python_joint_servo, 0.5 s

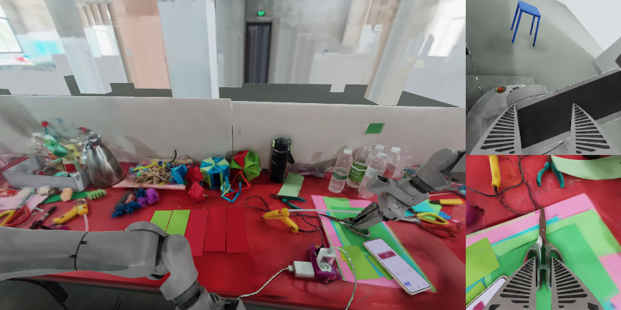R joints 51 -66 -140 -62 54 1 56, 539 -446 26, 19 37 -91, 88 -47 -1, 25. L joints -6 63 97 -136 -39 38 -45, 110 -6 2, -51 -51 -69, -86 32 39, 100. Base. Camera 42 26 612, 87 0 -49, 0 -100 -1
right.servo_j([0.898, -1.149, -2.445, -1.078, 0.942, 0.018, 0.978])
right.gripper.move(0.025)
left.servo_j([-0.103, 1.103, 1.690, -2.381, -0.672, 0.669, -0.791])
left.gripper.move(0.100)
base.move(0.000, 0.000, 0.000)

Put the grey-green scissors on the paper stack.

right.servo_j([0.878, -1.143, -2.439, -1.060, 0.951, 0.035, 0.975])
right.gripper.move(0.041)
